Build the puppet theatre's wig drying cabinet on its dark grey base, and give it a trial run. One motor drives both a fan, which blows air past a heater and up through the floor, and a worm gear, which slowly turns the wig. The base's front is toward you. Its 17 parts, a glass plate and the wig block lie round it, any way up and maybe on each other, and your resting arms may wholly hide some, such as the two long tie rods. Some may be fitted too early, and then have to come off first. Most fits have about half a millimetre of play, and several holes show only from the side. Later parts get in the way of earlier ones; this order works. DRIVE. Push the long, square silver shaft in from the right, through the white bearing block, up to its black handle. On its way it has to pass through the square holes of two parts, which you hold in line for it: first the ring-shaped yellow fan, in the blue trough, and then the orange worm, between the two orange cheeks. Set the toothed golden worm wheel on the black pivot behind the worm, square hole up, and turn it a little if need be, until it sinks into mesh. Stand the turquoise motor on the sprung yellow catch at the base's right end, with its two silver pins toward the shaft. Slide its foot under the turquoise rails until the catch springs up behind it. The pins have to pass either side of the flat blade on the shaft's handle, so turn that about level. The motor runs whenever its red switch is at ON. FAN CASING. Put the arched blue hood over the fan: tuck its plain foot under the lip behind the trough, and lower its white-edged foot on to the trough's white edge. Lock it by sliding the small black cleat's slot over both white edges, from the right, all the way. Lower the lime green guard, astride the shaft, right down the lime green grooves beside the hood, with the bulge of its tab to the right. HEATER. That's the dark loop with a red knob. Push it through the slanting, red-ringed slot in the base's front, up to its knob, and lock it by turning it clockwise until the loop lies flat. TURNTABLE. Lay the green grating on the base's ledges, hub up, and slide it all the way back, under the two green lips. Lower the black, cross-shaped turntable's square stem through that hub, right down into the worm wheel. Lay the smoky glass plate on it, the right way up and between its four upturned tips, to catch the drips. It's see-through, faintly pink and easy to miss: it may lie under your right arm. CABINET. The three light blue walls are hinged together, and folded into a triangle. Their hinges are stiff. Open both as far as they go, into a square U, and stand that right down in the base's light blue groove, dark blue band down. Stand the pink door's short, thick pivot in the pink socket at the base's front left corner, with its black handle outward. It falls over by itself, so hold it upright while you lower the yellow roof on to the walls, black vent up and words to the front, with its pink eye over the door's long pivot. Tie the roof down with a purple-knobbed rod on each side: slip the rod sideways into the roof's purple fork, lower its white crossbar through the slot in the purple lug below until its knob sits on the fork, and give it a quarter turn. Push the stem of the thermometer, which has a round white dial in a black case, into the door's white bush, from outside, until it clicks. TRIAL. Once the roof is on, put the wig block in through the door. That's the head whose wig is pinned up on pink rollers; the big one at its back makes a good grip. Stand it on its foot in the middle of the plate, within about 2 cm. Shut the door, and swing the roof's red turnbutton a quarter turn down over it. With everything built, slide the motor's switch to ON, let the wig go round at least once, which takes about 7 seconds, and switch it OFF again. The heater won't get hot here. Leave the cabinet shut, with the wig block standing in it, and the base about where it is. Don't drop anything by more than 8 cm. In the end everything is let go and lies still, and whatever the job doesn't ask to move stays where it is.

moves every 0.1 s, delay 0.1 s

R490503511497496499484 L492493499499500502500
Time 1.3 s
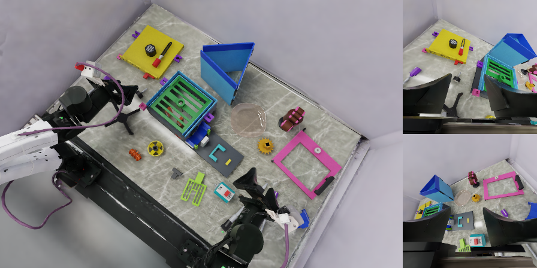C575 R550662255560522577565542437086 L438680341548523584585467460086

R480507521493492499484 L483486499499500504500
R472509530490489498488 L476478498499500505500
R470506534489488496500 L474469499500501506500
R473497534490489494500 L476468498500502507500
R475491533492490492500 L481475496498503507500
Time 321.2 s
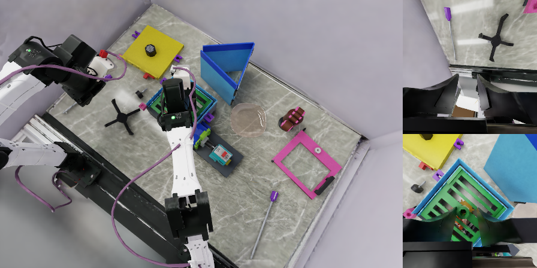C575 R487695333501569572600497502054 L406673323491597523566523429049

R492505493497497501500 L515530484503505514500
R492506493497497501500 L514532486505504515500
R492505492497497500500 L515533487506503516500
R492506492497497501500 L512530488505503514500
R493495486497497501500 L512529488505503513500
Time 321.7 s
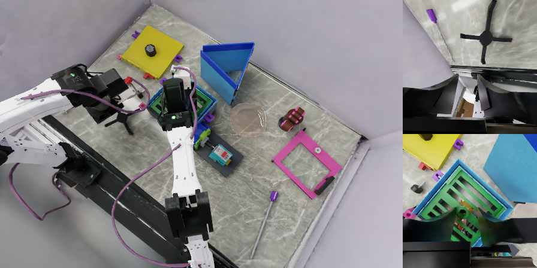C575 R487695333501569572600497502055 L414684314479594526551533420050

R495484479496497501500 L510528489506503513500
R503477471496501506500 L509525489506503513500
R512469462496505511500 L508524488505504512500
R522471462497510517500 L502516494505501508500
R529476467498514521500 L497509498505499506500
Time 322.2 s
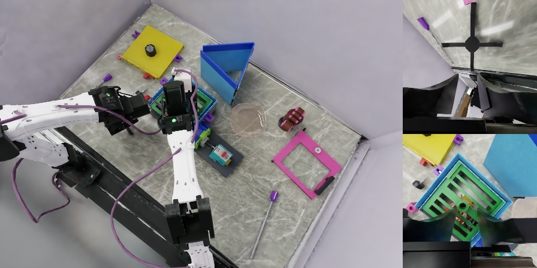C575 R488692327500571571600500500055 L420693309470591530540541418050

R534487473497516524500 L494504501504498505500
R532496475497517525500 L494504501503499505500
R527498477498516526500 L494504501503499505500
R523494477499516526500 L494503501503500505500
R522487480501515526500 L494503500502500504500
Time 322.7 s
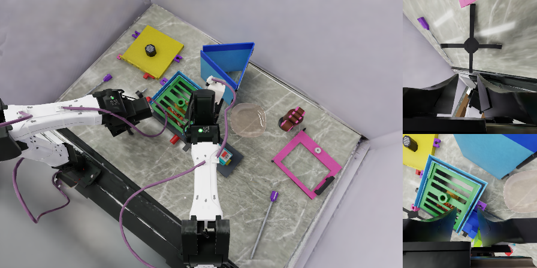C575 R505691318500573568595522476055 L421694309469589532541543419050

R523484481502516526500 L495502499501500503500
R524485481502516526500 L497501500
R524488480502516526500
R523490479501516526500
R522491479501515526500
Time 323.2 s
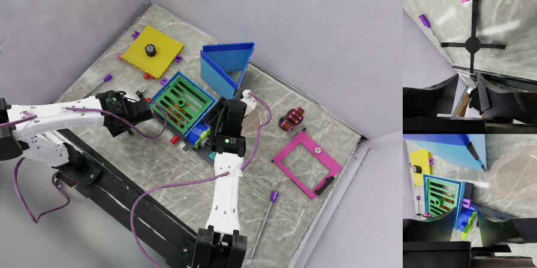C575 R520690312498573569578544455055 L419695310466588534540546420050

R522493480501515526500
R522495480502515526500
R522499480502515526500
R521502480502515526500
R521506482502515526500
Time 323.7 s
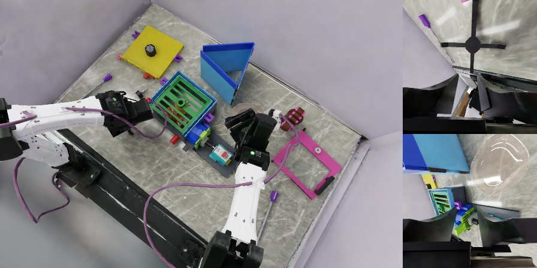C575 R533692306497572569554560440055 L419695310466588534539546420050

R521510483502515525500
R510506488502510520500
R508513489502509519500
R507519489501508519500
R506524489500507519500
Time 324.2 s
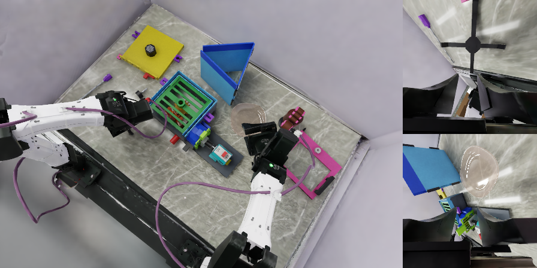C575 R546695300496569572524571434055 L419695310466588534539546420050

R506527488499507518500
R506523489499506516500
R502518491500505515500
R499515493500503513500
R496513493500502512500
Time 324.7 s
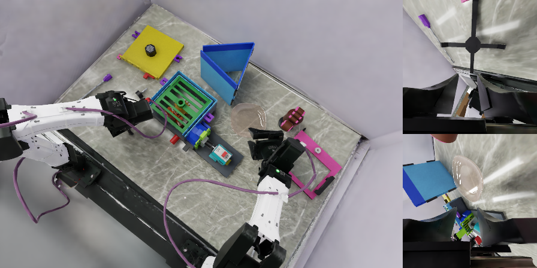C575 R553702298495568573507573432055 L419695310466588534539546420050

R494513492499501511500
R494513492499501511500
R494514492498501510500
R495515491498501510500
R494515491498501510500
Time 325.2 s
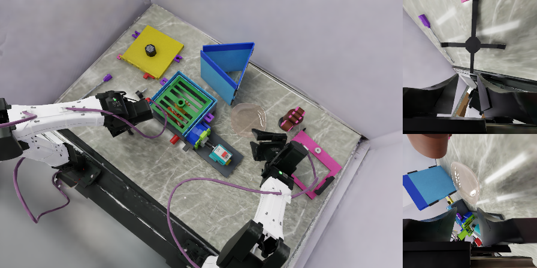C575 R555704297495567574500574433055 L419695310466588534539546420050

R492513491498500509500
R490510492499499509500
R488508493499498508500
R488508494499498507500
R488509493498498507500
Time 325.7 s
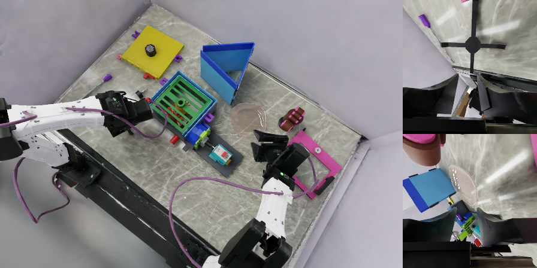C575 R557705297495567574497574433055 L419695310466588534539546420050

R488509493498498507500
R489508494498498506500
R492506496498499505500
R495503497499499503500
R497501498
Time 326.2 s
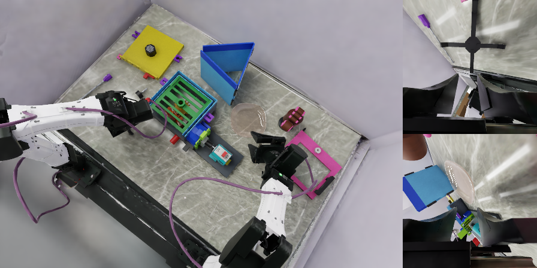C575 R554707296491567574494574433055 L419695309466588534539546420050

R498501498
R500501498
hold
hold
hold
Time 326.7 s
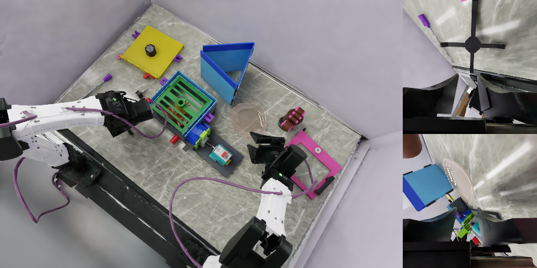C575 R553708295489567573494573432055 L419695309466588533539546420050

hold
hold
L499510501500500500485
L498519501500500501485
L499520502500500500489
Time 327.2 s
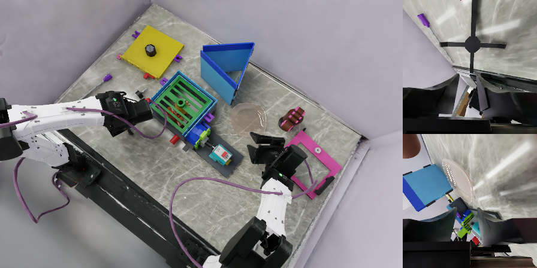C575 R553708295489567573493573432055 L418696309465588533539546420041

L503520505
L505518508502501496500
L505518508502500496500
L505515508502500496500
L505512508502500496500
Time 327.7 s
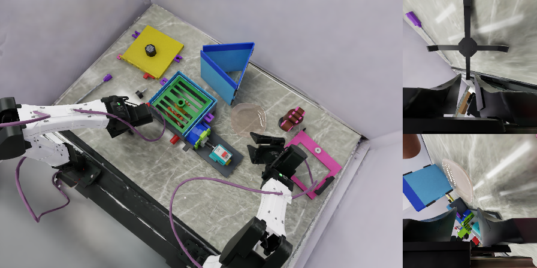C575 R553708295489567573493573432055 L416702309463587532537545419035

L505510509502500496500
L503510509502500497500
L503510509502500497500
L503511508502500497500
L503509508502500497500
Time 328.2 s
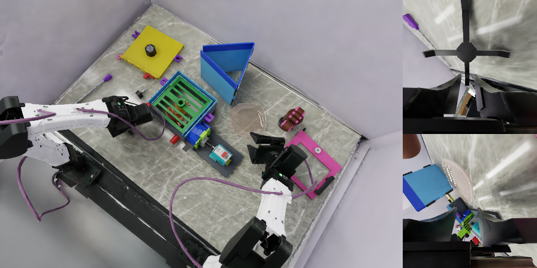C575 R553708295489567573493573432055 L415706310464588532537545419035

L504506507503500497500
L505504506503500498500
L506503506503500498500
L505502506503500498500
L505501506503500498500
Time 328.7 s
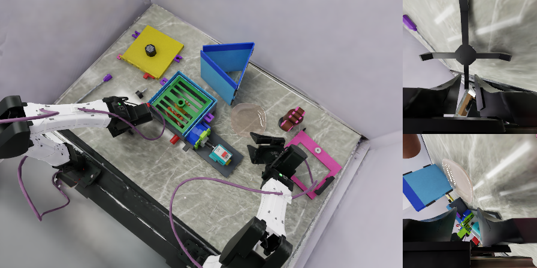C575 R553708295489567573493573432055 L415708310464588532537545419035

L504500505503500498500
L503500504
L501499503
L500499502
hold
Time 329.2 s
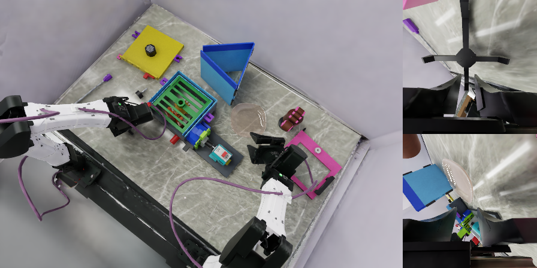C575 R553708295489567573493573432055 L417708311466588533538545419035

L500499501500500500465
L500499500500500500465
L500500500500500500478
L500500500499500500490
L500500500499500500490
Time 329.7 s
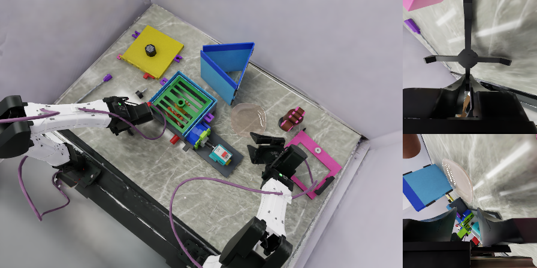C575 R554708295489567573493573432055 L416708312466588534538546420011

L500500500499500500490
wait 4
L500487498
L499475497
L494455491499500497490
L489439485499501495490
L486428479498502492490
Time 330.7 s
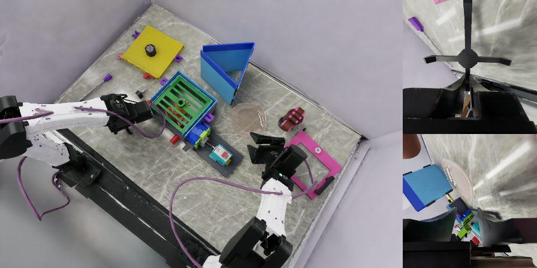C575 R554708295489567573493573432055 L416702312466588534538546420011

L485424475496504492490
L502436480493506490490
L518449485491509487490
L533470493490510486490
L541485498491510485490
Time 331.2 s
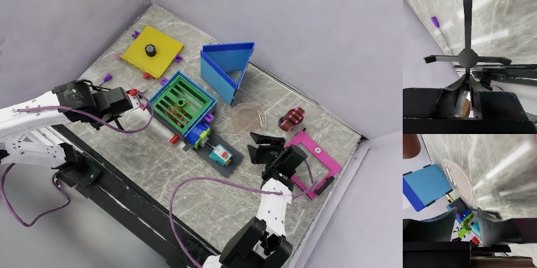C575 R554708295489567573493573432055 L418678308484593533542537417011

L541495500491510486490
L545499503492509485490
L552498506493509481490
L554496509495508480490
L557496512495508479490
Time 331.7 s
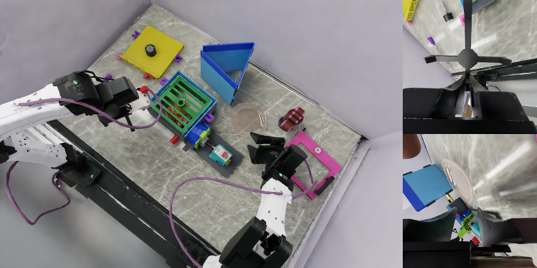C575 R554708295489567573493573432055 L431676309499597524537523410011

L558496512495508478490
L559496513496508478490
L560498515497508479490
L561498517497508481490
L561498519497507481490
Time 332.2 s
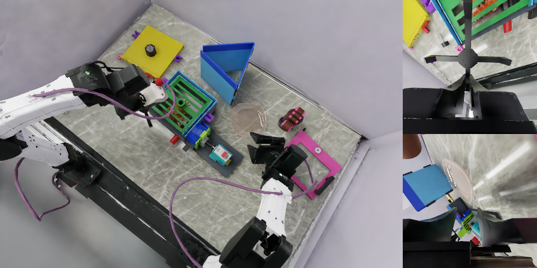C575 R554708295489567573494573432055 L447678313516597518534511407011

L559499520498506483490
L553499519499505485490
L548497517500504486490
L542496514500504487490
L535494511500503488490
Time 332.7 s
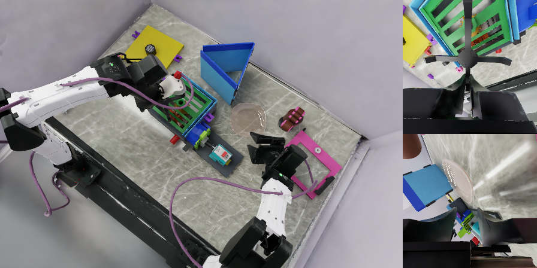C575 R554708295489567573494573432055 L462682320525596513531505405011

L531492510500503489490
L529492509500503490490
L527492508500502490490
L525493507500502491490
L524493506500502491490
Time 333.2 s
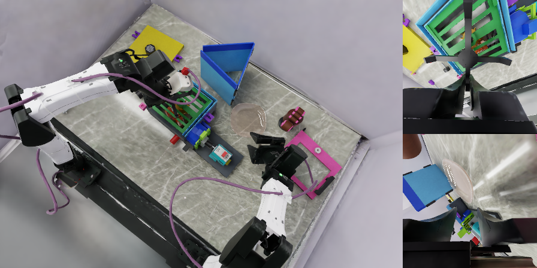C575 R554708295489567573494573432055 L468683323528595512530503405011

L524492506501502491490
L524492506501502491490
L522491505501502491490
L520491504501502491490
L518490503501502491490
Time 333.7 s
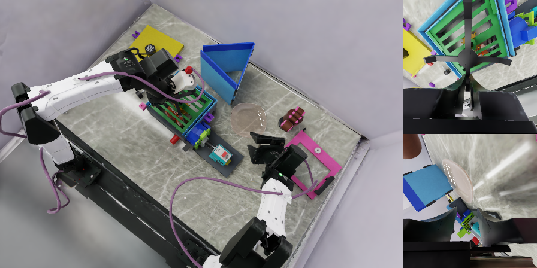C575 R554708295489567573494573432055 L471684324529595512530503405011

L517490502501502492490
L516490502501502492490
L516490502500502492490
L514491502500502493490
L510494501500501495490
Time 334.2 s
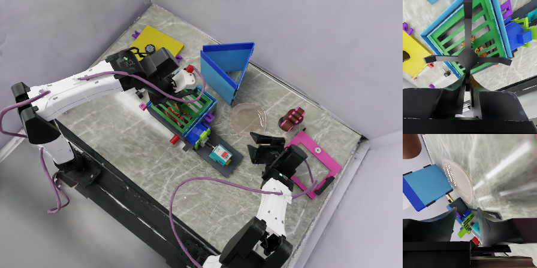C575 R554708295489567573494573432055 L473683324533594512529502404011

L506498501
L501501500
L500501500
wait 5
L498502500
L498506501500500499490
L498507501
L497507500
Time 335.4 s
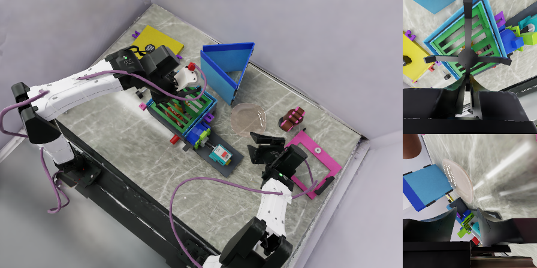C575 R554708295489567573494573432055 L475682325537592511528501404011

L496505498
L497504497
L497503497
L496503497
L496502497
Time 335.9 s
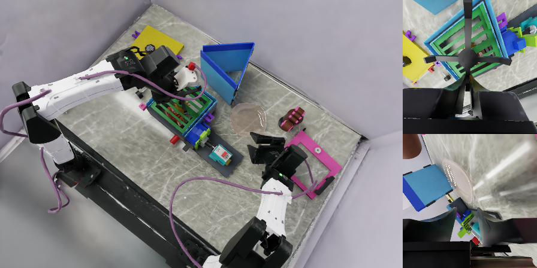C575 R554708295489567573494573432055 L476683326537592512528501404011

L497499497
L499495499
L500494500
L500494500
L500496500
